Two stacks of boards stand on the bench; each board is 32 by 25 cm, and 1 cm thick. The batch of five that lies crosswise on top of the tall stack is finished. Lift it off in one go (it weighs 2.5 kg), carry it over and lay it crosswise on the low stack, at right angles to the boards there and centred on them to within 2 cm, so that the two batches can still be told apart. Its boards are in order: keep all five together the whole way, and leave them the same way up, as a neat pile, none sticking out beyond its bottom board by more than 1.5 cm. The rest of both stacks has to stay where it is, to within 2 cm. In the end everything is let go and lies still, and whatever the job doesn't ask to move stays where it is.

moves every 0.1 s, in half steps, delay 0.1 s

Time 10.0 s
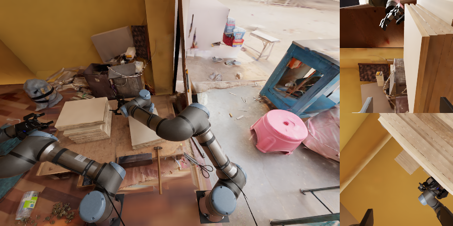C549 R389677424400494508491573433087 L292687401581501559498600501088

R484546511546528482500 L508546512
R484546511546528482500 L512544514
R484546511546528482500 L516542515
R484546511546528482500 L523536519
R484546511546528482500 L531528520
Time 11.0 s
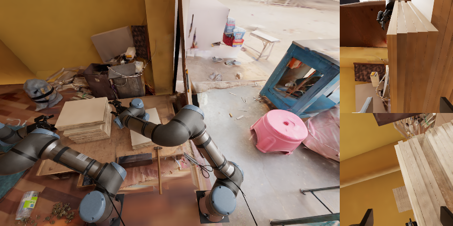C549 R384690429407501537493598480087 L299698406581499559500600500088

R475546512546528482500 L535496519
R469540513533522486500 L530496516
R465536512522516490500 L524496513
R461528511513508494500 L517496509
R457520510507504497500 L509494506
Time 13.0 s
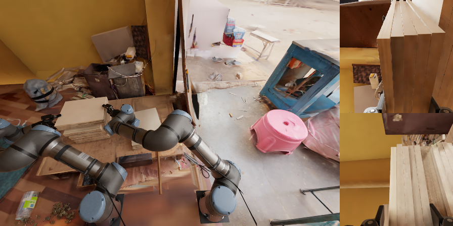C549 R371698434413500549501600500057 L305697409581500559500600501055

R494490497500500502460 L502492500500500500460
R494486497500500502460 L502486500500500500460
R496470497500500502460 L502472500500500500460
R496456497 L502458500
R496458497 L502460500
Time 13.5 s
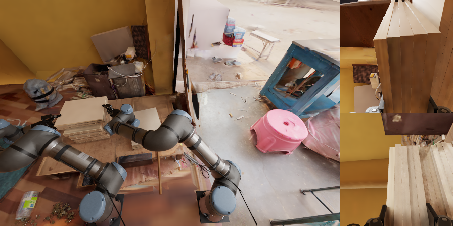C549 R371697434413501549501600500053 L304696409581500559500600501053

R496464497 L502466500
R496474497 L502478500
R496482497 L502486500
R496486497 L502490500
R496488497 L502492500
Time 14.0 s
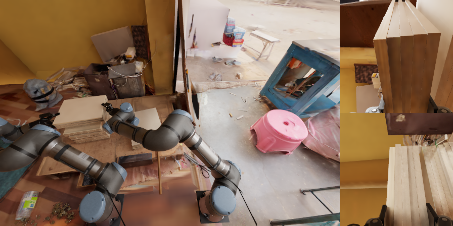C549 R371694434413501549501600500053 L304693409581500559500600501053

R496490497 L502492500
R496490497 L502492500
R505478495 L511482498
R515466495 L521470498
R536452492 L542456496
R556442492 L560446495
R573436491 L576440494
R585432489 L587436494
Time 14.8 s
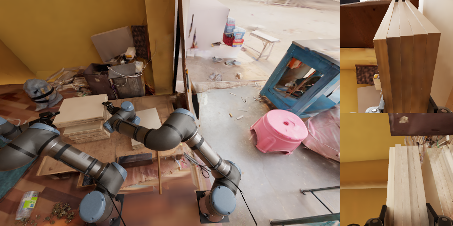C549 R376689433413501549501600500053 L309688408581500559500600501053

R583436489 L587438494
R579440490 L583444493
R571452491 L572456493
R563464491 L564470494
R554476492 L558480493
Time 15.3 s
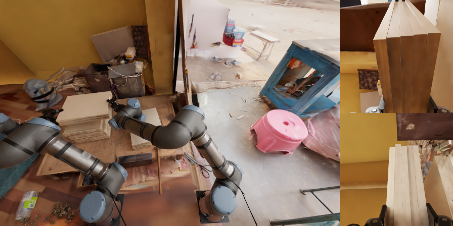C549 R386682432413501549500600500053 L320680407581500559500600501053

R552482491 L554486494
R550486491 L554490494
R549488491 L552492493
R549492491 L552496491
R547492490 L552496491
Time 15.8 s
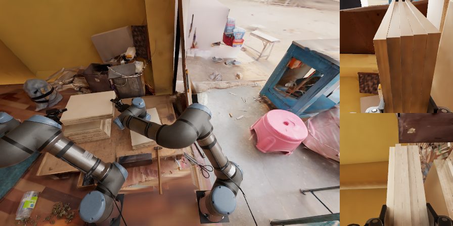C549 R394680431413501549500600500053 L328678406581500559500600501053

R547494490 L550498491
R546494492502498500490 L550498491
R546494492 L553498489
R546494492 L551498489500498500490
R547496490 L551500489
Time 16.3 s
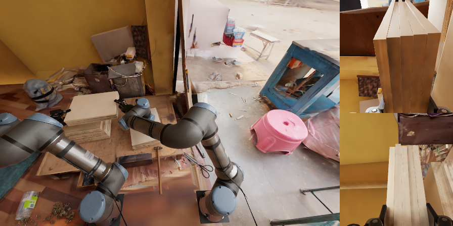C549 R402680430413501548501600500053 L336679404581500559500600501053

R547496490 L551500489
R547496490 L553500489
R547496490500498500490 L551500489
R547496490 L551500489
R547498490 L551502489
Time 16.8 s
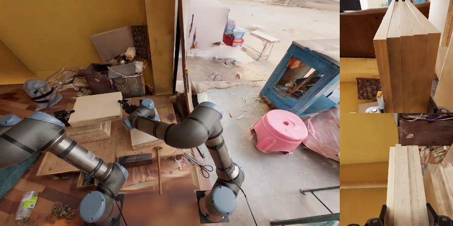C549 R408680429412501548501600500053 L342679403580500560500600501053

R547498490502496500490 L551502489500498500490
R547498490 L551502489
R546498492 L551502489
R544498492 L551502489
R544498492 L551502489
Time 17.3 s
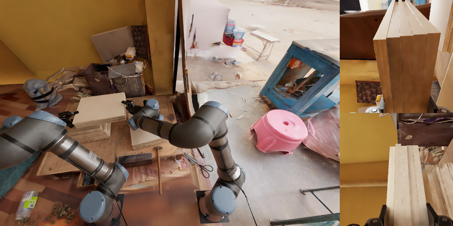C549 R416681427412501547501600500053 L350679401580500561500600501053

R544498492500498502490 L551502489500498500490
R544498492 L551502489
R544498492 L551502489
R547500490500496502490 L551504489500498500490
R545498490 L551504487
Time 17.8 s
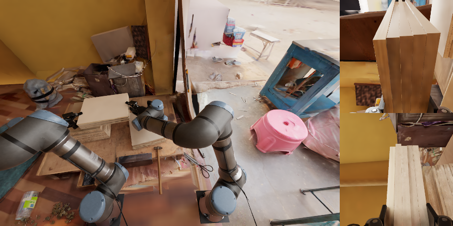C549 R423682426411501546501600500053 L357680399579500561499600501053

R545498490 L551504487
R544498492 L551504487500498500490
R544498492 L551504489
R544500492502496500490 L551504489
R544500492 L551506489500498500490
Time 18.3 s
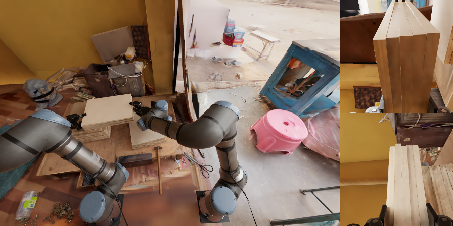C549 R429682425411501545501600499053 L364681398578500562499600501053

R544500492 L551506489
R544500492 L551506489500496500490
R544500492 L551506489
R544500492 L551506489
R544502494502496500490 L551506489
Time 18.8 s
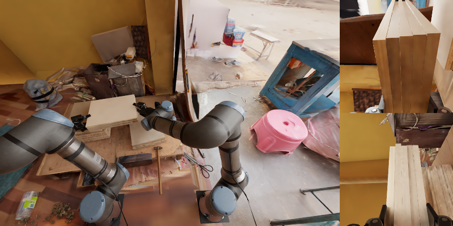C549 R437683424410501544501600500053 L371682396577500563499600501053

R544502494 L551508489
R544502494 L550508491
R544502494 L550508491500498500490
R544504494 L550508491
R544504494502498502490 L550510491
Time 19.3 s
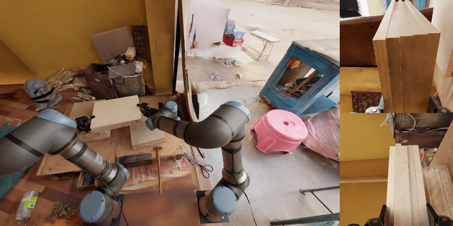C549 R443685424410501543501600500053 L379683394577500564499600501053

R544504494 L550510491
R544506494500496502490 L550512491498498500490
R543506496 L550512491
R543506496 L550512493
R543508496 L550514493500498500490
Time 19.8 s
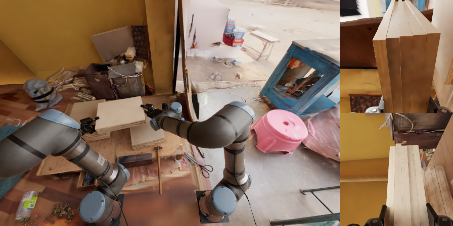C549 R450686423409501542501600499053 L386685393576501565499600500053

R543508498 L550514495
R543508498 L550514495
R543510498502498500490 L550516495500498500490
R543510498 L550518495
R543512500 L549518497
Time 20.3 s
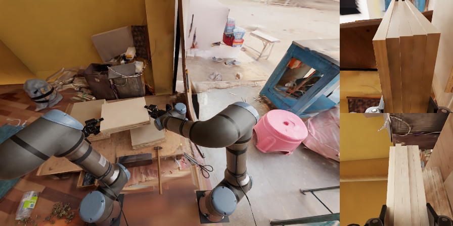C549 R456688423409501542501600499053 L392687393575501566499600500053

R541512499502496500490 L547520497
R541514499 L547520499500498498490
R540514501 L547520499
R540518501 L547522499
R540522501 L547522499
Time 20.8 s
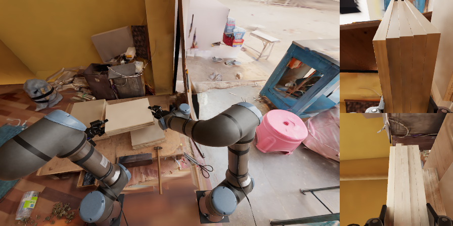C549 R463691423408500540500600500053 L399690392575500566499600500053

R540522501 L547522499
R540524501 L547524501
R540526503 L547524501
R540526503 L547524501500498500490
R540526503500498500490 L546526503
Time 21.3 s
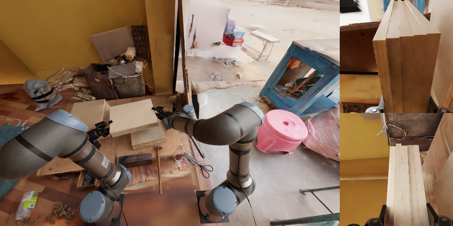C549 R470694424408500540500600500053 L406694392574500567500600501053

R538528503 L546526503
R538528503 L544526502
R538528503 L544526502
R538530503 L544528502
R538530503 L544530502
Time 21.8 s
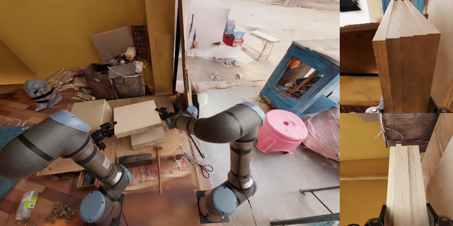C549 R476698425408500540500600500053 L412697393574500567499600501053

R536532503 L542530502
R536532503 L542532502
R534532502 L540532501
R533532500500498500490 L538532503
R526526501 L532526502
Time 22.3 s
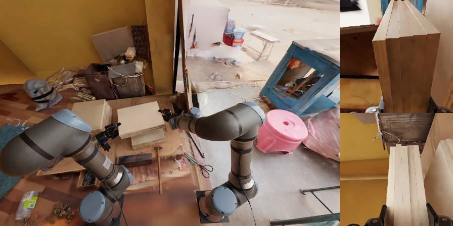C549 R481702425408500540500600500053 L418702393574500568499600501053

R522526500 L526526501
R516526499 L522526500
R514526499 L520526500
R513526498 L518526499
R513524498 L516524499
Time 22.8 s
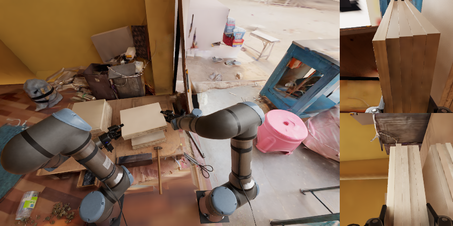C549 R485706426408500539500600500053 L421706394574500567499600501053

R509520498 L514520501
R507520497 L512518500
R504518499 L510518500
R502518498 L508518499
R502518498 L508518499
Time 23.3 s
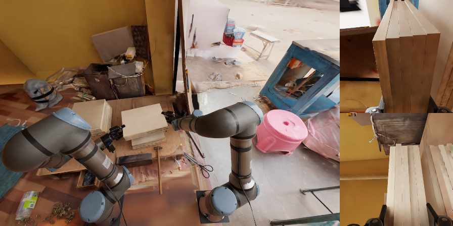C549 R486709426408500539500600500053 L422708394574500567499600501053

R502516498 L506516499
R501514496 L506514499
R501512496 L506512499
R501512496 L506512499
R500512498 L504510499
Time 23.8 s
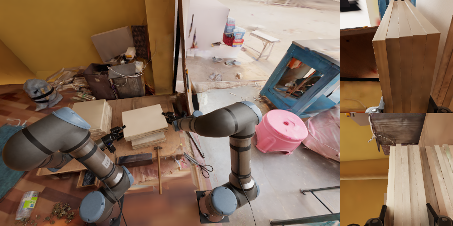C549 R486711426408500539500600500053 L423710394574500567499600501053

R498510498 L504510499
R498510498 L504510499
R498510498 L504510499
R498510498 L504510499
R498510498 L505510497
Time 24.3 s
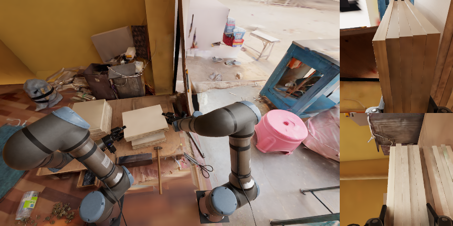C549 R487712426408500539500600500053 L423712394574500567499600501053

R498510498 L505510497
R498510498 L505510497
R499510496 L504510499
R499510496 L504510499
R499508496 L504508499
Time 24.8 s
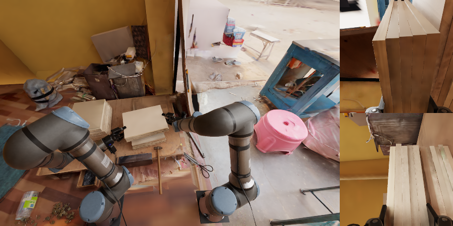C549 R487713426408500539500600500053 L423713394574500567499600501053

R499508496 L504506499
R498506498 L504504499
R498506498 L504504499
R498504498 L504504499
R498504498 L504502499
R498502498 L504502499
R498502498 L504502499
R498502498 L504502499
R498502498500498500527 L504502499498500500526
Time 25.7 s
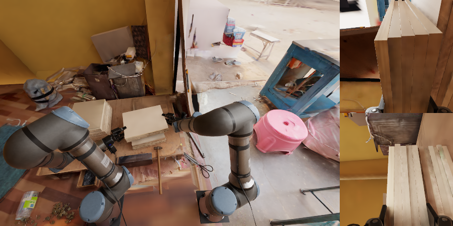C549 R487714426408500539500600500053 L423713394574500567499600501053

R498504498500498500527 L504502499498500500526
R498504498500498500527 L504504499498500500526
R498504498500498500527 L504502499498500500526
R506504499500500500525 L497502493500500500519
R513504496500500500508 L490502488
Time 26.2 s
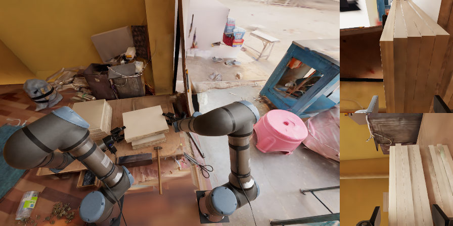C549 R486714426408500538500600501080 L423714394574501567499600500079

R525504495 L481500480
R534502494 L476498477
R532502494 L479498480
R534500494 L478498478
R531498496 L478498478
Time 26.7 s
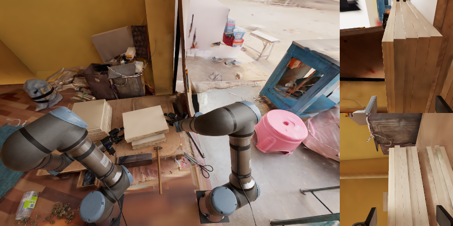C549 R490714425408500538500600501079 L421714391574500567499600500079

R531498496 L477498480
R538488495 L472488474
R546478492 L467480469
R548466493 L465466467
R550458491 L466458465
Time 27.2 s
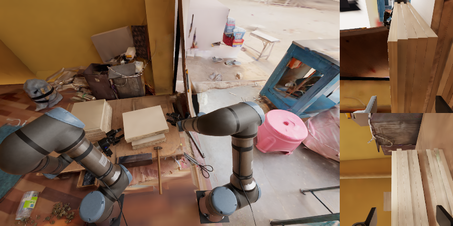C549 R495713425408500538500600501079 L416712388574500567499600500079

R538466493 L475464473
R525476495 L483474483
R515486497 L490484490
R509494498 L495492495
R504498499 L496496497
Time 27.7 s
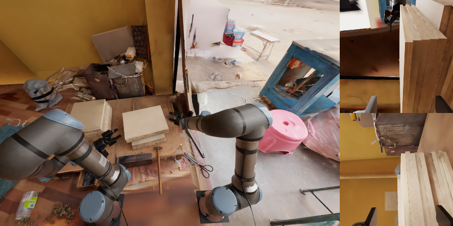C549 R500709424408500538500600501079 L414708385574500567499600500079

hold
hold
hold
hold
hold
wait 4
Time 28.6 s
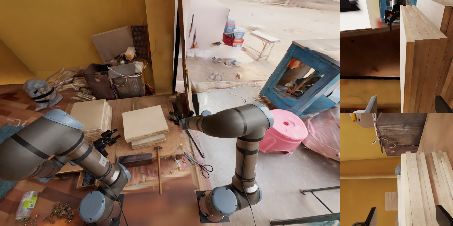C549 R500708424408500539500600500079 L413708384574500567499600500079

hold
hold
hold
hold
hold
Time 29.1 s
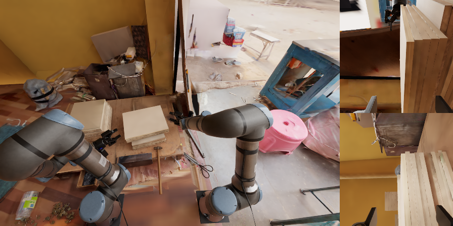C549 R500709424408500539500600500079 L413708384574500567499600501079

hold
hold
hold
hold
hold
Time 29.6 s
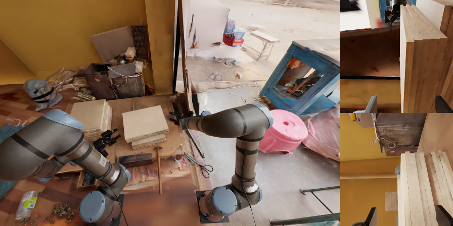C549 R500709424408500539500600500079 L413708384574500567499600500079

done
